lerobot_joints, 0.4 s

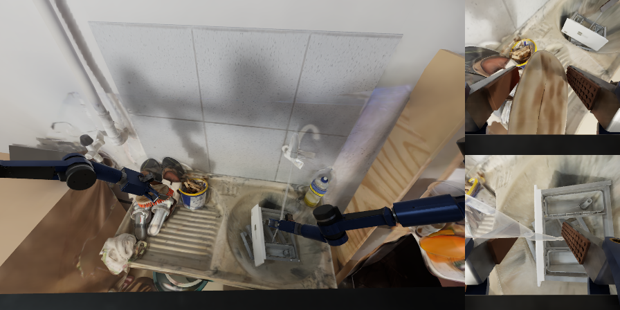R joints -47 64 -79 -6 26 135, 436 -190 52, 51 39 -77, -2 -89 -46, 60. L joints 31 32 -99 -90 18 15, 503 276 220, 29 -49 -82, -86 -51 0, 66. Torso joints 417. Base. Camera 21 -2 905, 71 -1 -71, -1 -100 0
{"right_j1.pos": -47.2, "right_j2.pos": 63.5, "right_j3.pos": -79.5, "right_j4.pos": -6.5, "right_j5.pos": 25.9, "right_j6.pos": 134.6, "right_grip.pos": 79, "left_j1.pos": 31.2, "left_j2.pos": 31.6, "left_j3.pos": -98.9, "left_j4.pos": -90.0, "left_j5.pos": 18.1, "left_j6.pos": 14.9, "left_grip.pos": 87, "t1.pos": 416.9, "forward.pos": 0.0, "left.pos": 0.0, "turn_left.pos": 0.0}

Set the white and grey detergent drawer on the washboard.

{"right_j1.pos": -57.7, "right_j2.pos": 83.2, "right_j3.pos": -66.9, "right_j4.pos": -28.0, "right_j5.pos": 46.7, "right_j6.pos": 139.5, "right_grip.pos": 80, "left_j1.pos": 31.2, "left_j2.pos": 31.5, "left_j3.pos": -99.0, "left_j4.pos": -90.0, "left_j5.pos": 18.1, "left_j6.pos": 14.9, "left_grip.pos": 73, "t1.pos": 416.9, "forward.pos": 0.0, "left.pos": 0.0, "turn_left.pos": 0.0}
